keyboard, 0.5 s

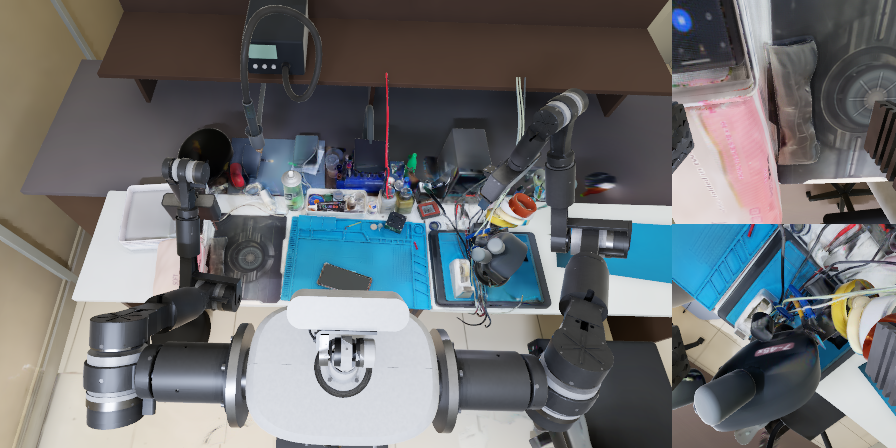R 429 887 569, -2 100 1, 75 0 66, 80. L -392 1117 599, 2 100 -2, 100 -2 -3, 80. Camera 1270, 2 88 48, 100 -2 0

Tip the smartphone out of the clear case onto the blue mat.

R> a102 f38 s1 k2 q17 j4
